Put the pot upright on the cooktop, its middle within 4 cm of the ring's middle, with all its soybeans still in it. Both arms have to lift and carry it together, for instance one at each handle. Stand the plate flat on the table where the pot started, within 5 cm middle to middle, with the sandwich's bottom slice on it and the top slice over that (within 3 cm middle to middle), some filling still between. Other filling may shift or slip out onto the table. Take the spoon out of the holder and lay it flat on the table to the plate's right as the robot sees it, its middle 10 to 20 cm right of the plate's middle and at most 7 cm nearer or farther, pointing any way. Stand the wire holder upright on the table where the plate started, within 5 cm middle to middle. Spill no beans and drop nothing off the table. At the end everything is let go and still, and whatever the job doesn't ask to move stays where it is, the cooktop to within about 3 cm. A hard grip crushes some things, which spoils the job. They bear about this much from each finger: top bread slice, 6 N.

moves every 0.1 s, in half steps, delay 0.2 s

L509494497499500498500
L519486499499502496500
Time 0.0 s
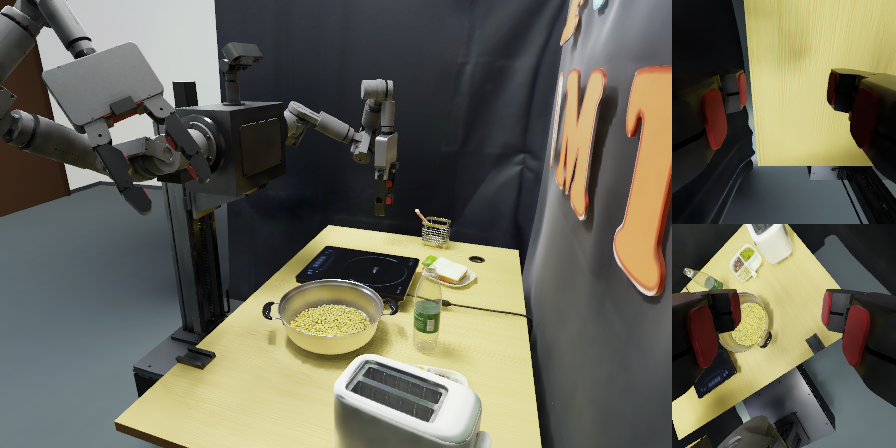C520 R420557450552583480424534445106e333517440 L548630651500600499462499408106e533566697

L541472491497504491500e502456523
L561462486495504487500e505444524
L582456480494506483500
L595456474490508480500
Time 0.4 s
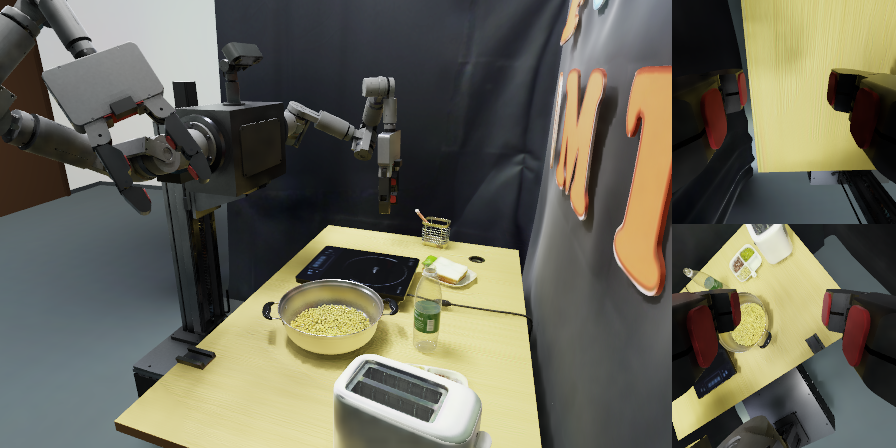C520 R420557450552583480424534445106e333517440 L554626647504600496460498409106e534562698

L598466472490506480500
L601476473490506480500
L601488473492508477500
L602498471492508477500
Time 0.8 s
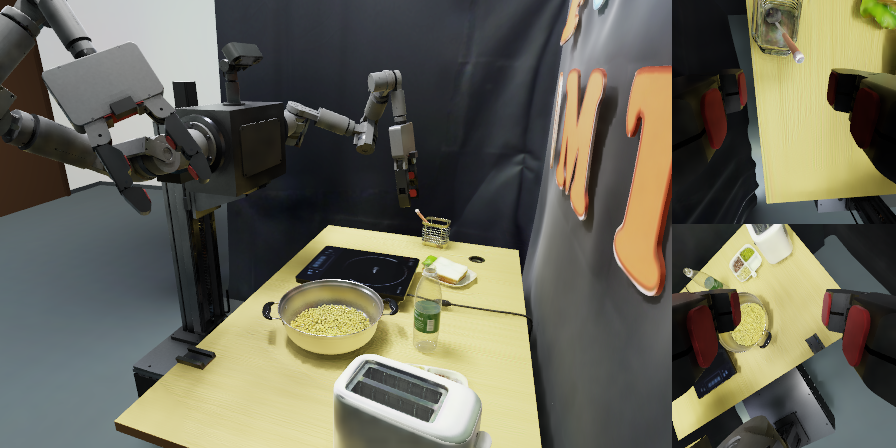C520 R420557450552583480424534445106e333517440 L574619642517598488455497411106e534557699

L592502477492506479500
L578504480492506484500e496532495
L551504488496504489500e498528490
L530500493497500492500
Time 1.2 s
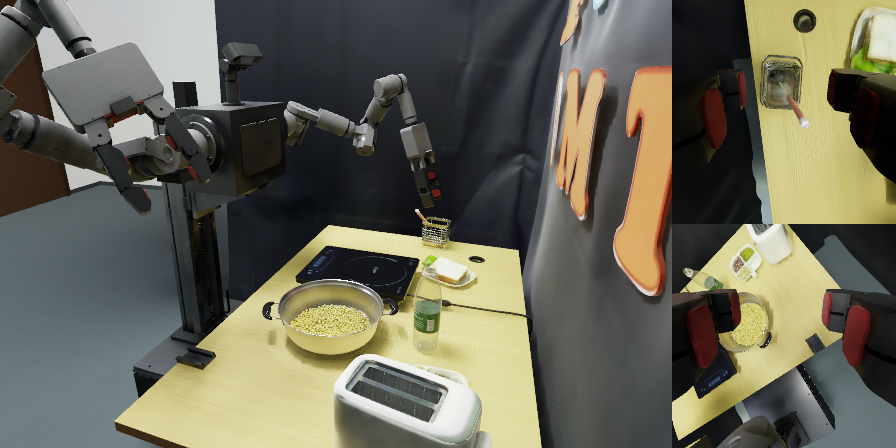C520 R420557450552583480424534445106e333517440 L595617635531593480449499414106e534559700

L512500498
hold
L499498503
L499498503
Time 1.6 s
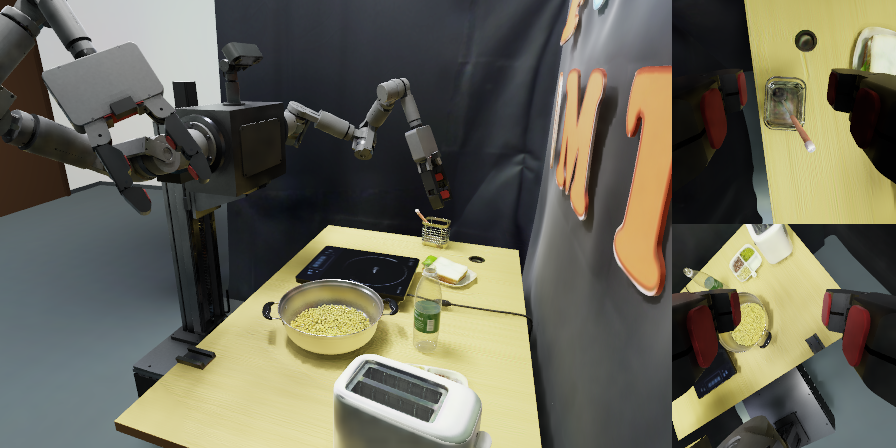C520 R420557450552583480424534445106e333517440 L601618633535591477449499414106e533563699

hold
L492512503
L488522502
L484550504
L484572502
L489580504
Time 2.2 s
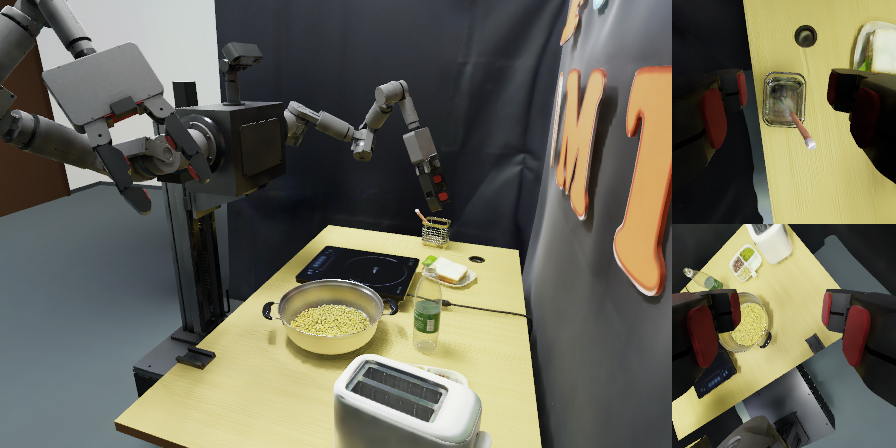C520 R420557450552583480424534445106e333517440 L599621633535591478448499415106e532566700

L497572503
L500566500
L500562500
L500546500
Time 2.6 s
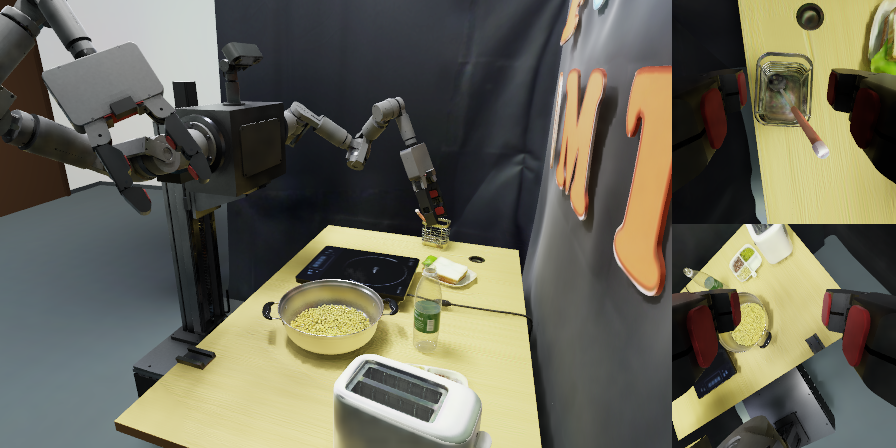C520 R420557450552583480424534445106e333517440 L598636634535591478448499414106e528576704

L500534500
L500518500
L501504502
hold
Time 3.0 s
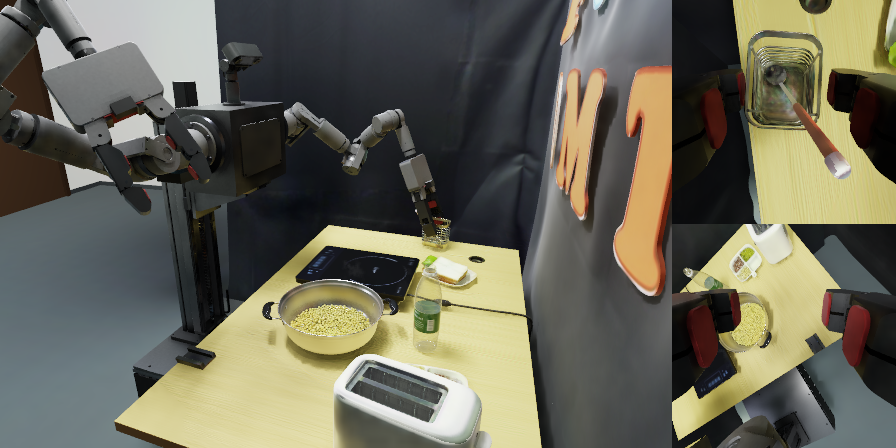C520 R420557450552583480424534445106e333517440 L597646634535591478449499414106e526581705

hold
hold
L500498500500502500491
L500498500500502500491
L499500498500500500481
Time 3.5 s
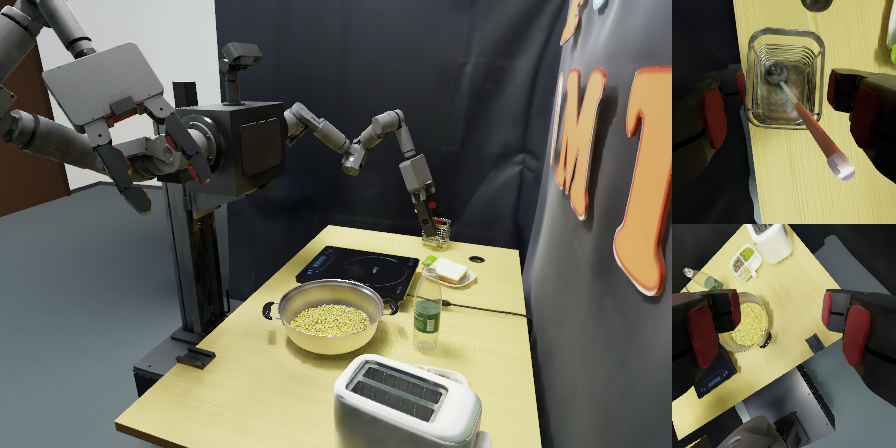C520 R420557450552583480424534445106e333517440 L597646634535591478449499414099e526581706

L500500500500500500481
L500498500500500500481
L500500500500500500481
L499500498500500500481
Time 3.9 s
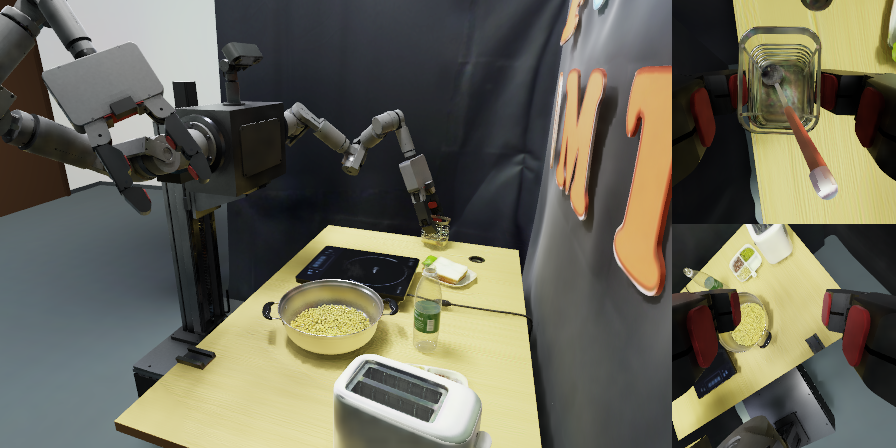C520 R420557450552583480424534445106e333517440 L597646634535591478448499415062e526581706

L500500500500500500481
L500500500500500500481
L500500500500500500491
L500500500500500500491
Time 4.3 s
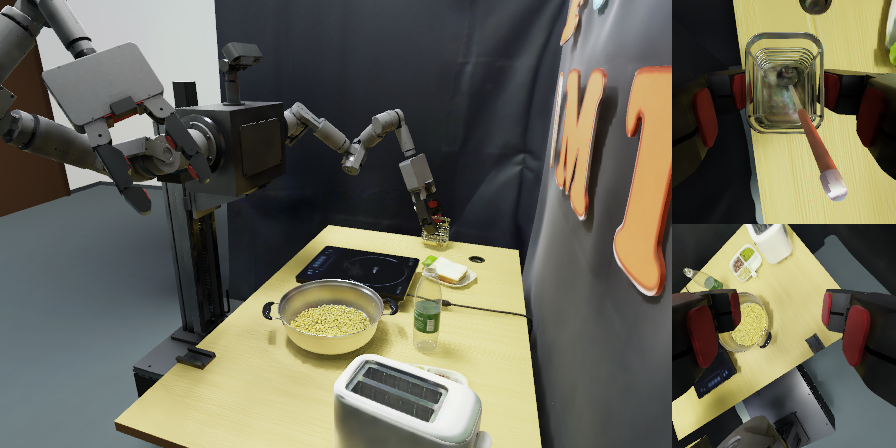C520 R420557450552583480424534445106e333517440 L598645634535591478448499415060e526581706

L501488502500500500491
L500474500
L499444498
L499422498
L485420482500504500490
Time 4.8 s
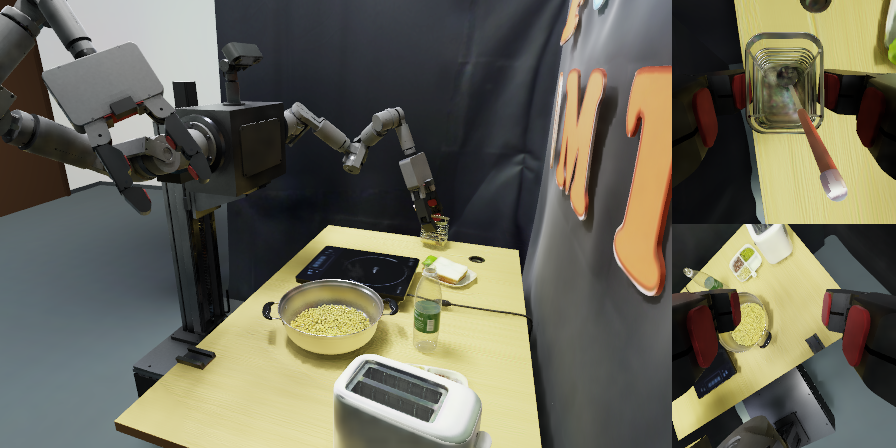C520 R420557450552583480424534445106e333517440 L597642635534592479448500415060e527579705

L471430468500508500490
L448458445500512500490
L432480427500516500490
L425494417500518500490
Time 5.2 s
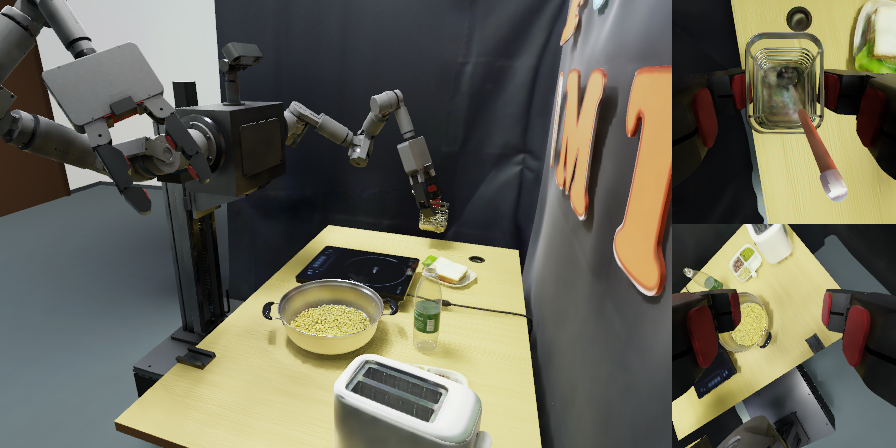C520 R420557450552583480424534445106e333517440 L593627630534591477445499416059e531571700

L423498418500518500490
L419500415500518500490
L421500418500518500490
L420498417500518500490
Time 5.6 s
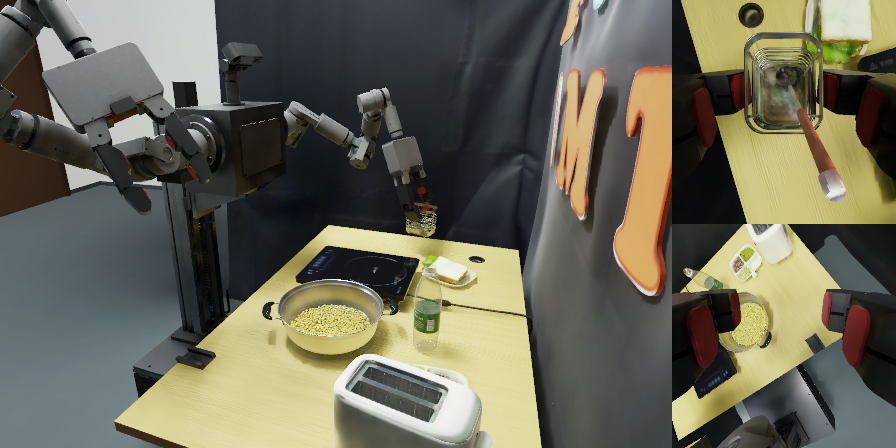C520 R420557450552583480424534445106e333517440 L576626613530592473435499424059e533571691

L420498417500518500490
L419498415500520500490
L422500416500518500490
L421498414499518498490
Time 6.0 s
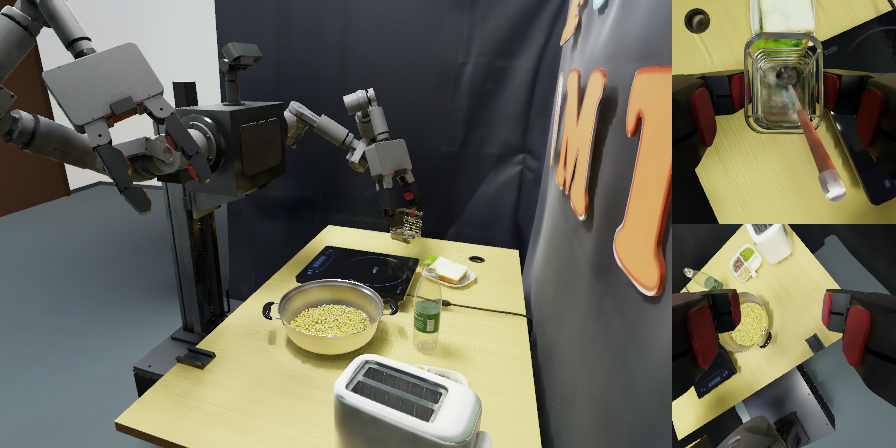C520 R420557450552583480424534445106e333517440 L559626595526592469425499434059e534572677

L420498417499518498490e483512413
L423498418500518500490e476516411
L422498416500518500490
L437504434500514500490
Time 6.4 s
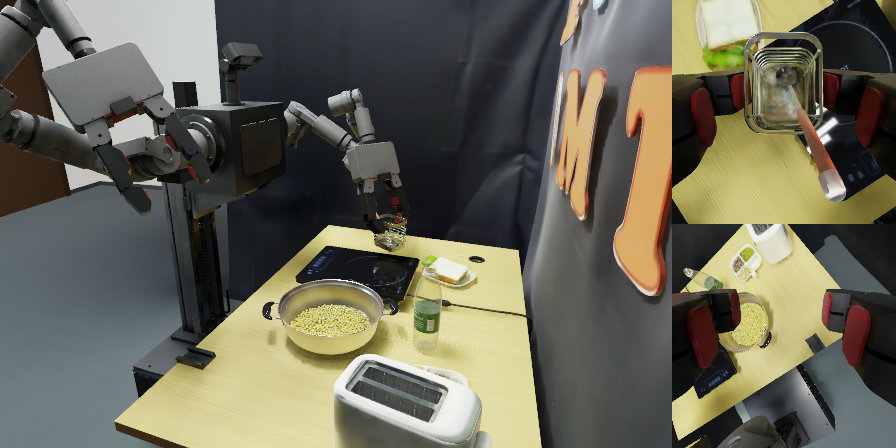C520 R420557450552583480424534445106e333517440 L543625577523591466417500444059e532572662

L452510450500512500490
L472522470500506500490e476532470
L486532484e477544485
L493532492
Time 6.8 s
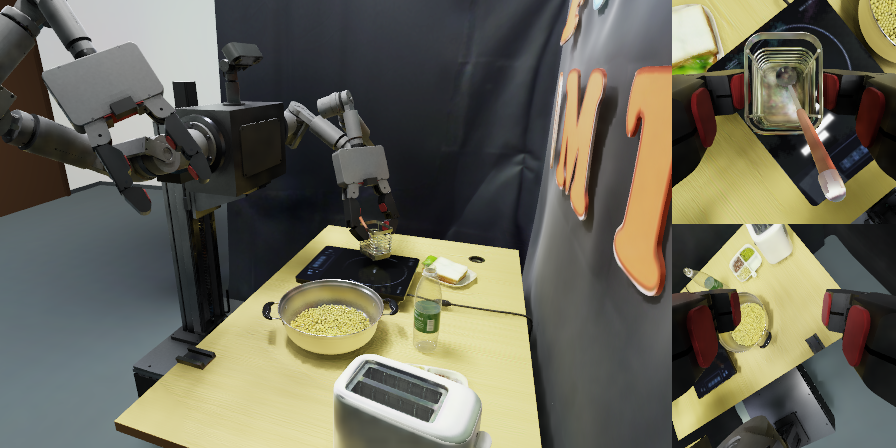C520 R420557450552583480424534445106e333517440 L531627565519591464412500453059e528573650

L499528498
L500516500
Le494512500
Le495510498
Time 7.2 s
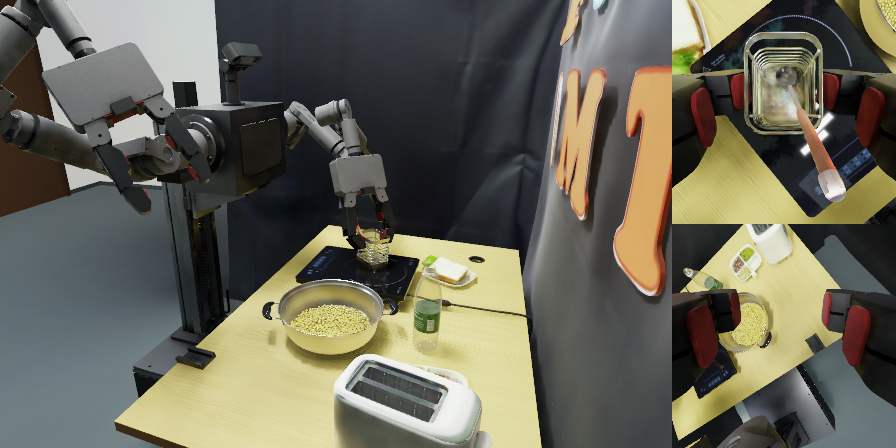C520 R420557450552583480424534445106e333517440 L529633563519591464412499453059e525579648

hold
hold
hold
hold
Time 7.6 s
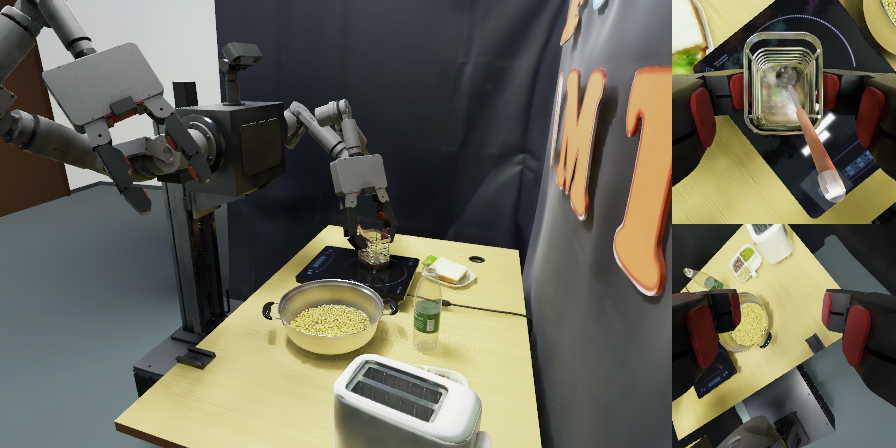C520 R420557450552583480424534445106e333517440 L530633564520591464412500452059e525580648

L500498500500502500540
L500498500500502500540
L500498500498500501540
L500498500500500500516
L500486500500500500506e493500486
L503474501e497492486
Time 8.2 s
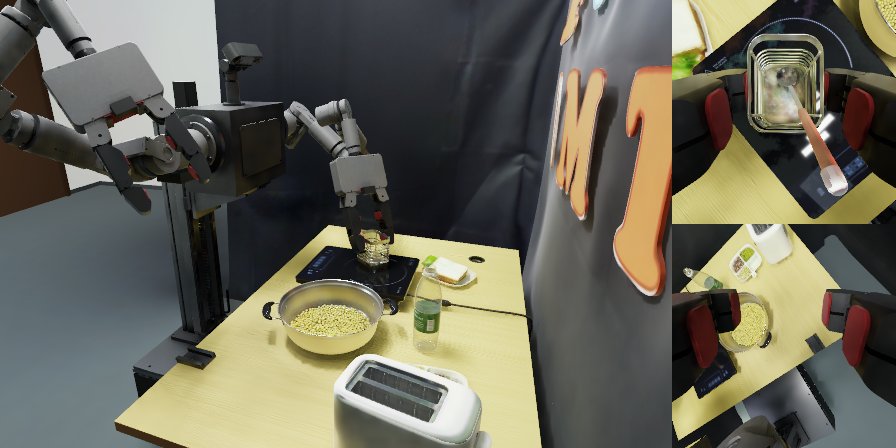C520 R420557450552583480424534445106e333517440 L530633563519591463412500453104e525580648

L500444500
L500416500
L506414498501506497500
L515420494502512495500e517418494
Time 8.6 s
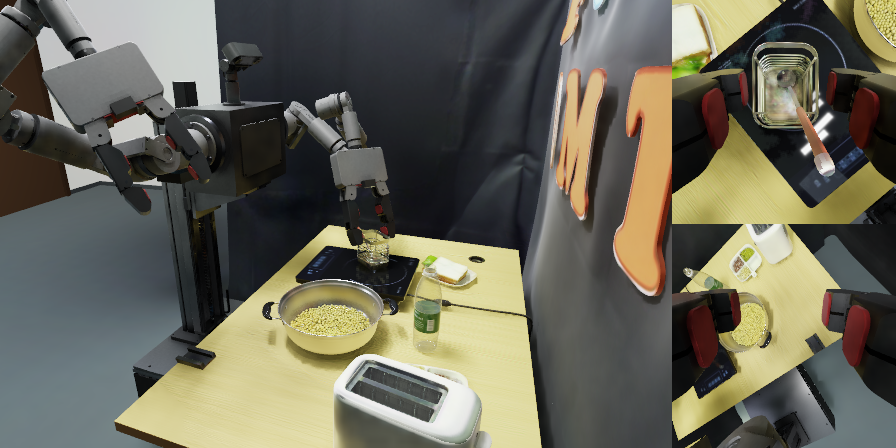C520 R420557450552583480424534445106e333517440 L530625564519591464412499453106e525575645

L537448491506522487500e519434510
L554468484508530480500
L562478483507532478500
L566480482507534478500
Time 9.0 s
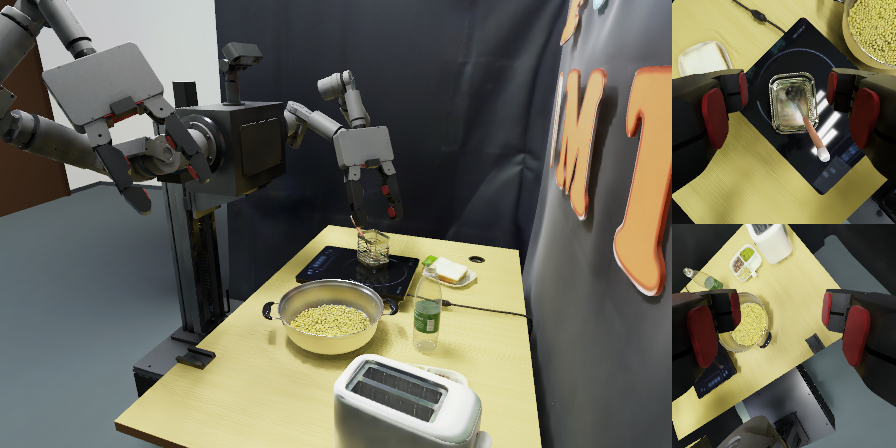C520 R420557450552583480424534445106e333517440 L535610561521591464407507464106e528561643

L568486481509536478500
L568492481511536477500e500498500
L570504481511536477500e497512497
L568514481511536477500
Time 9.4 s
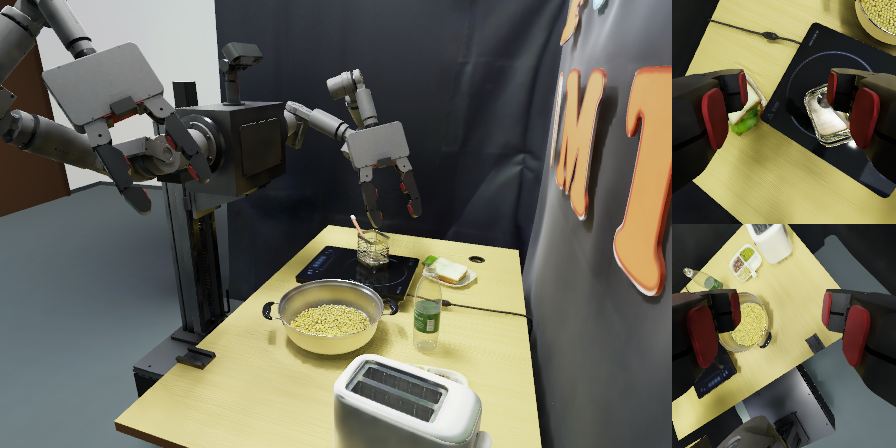C520 R420557450552583480424534445106e333517440 L549608558527589464404525490106e530557646

L566524482511534477500
L567534484511534477500
L562544483511534479500e495544504
L563554485511532479500e490554497
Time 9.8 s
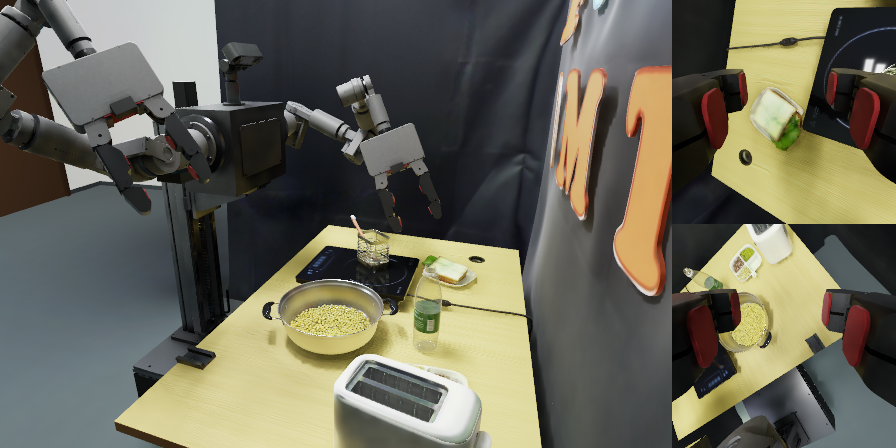C520 R420557450552583480424534445106e333517440 L564611554533587463411541518106e530558648

L560560484511530479500
L560558484513530478500
L555550486510526481500
L543542488508522486500e489540498
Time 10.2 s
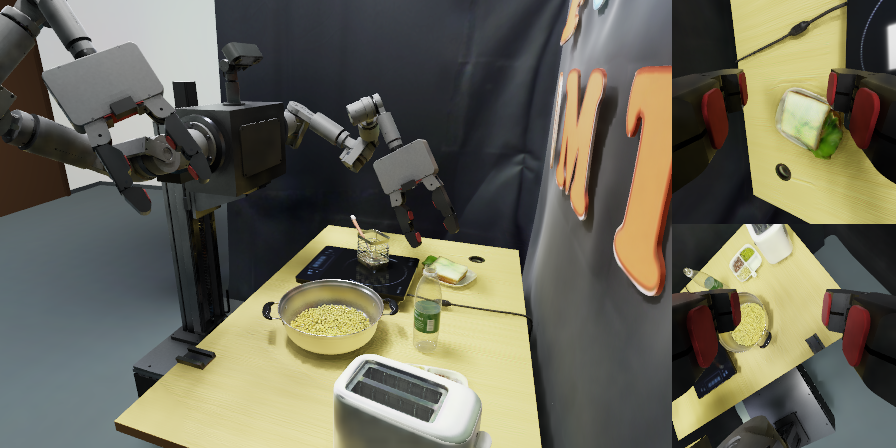C520 R420557450552583480424534445106e333517440 L577622550538584462426552542106e530567649

L529528491507516491500e483540489
L518518496504510494500
L508506497
hold
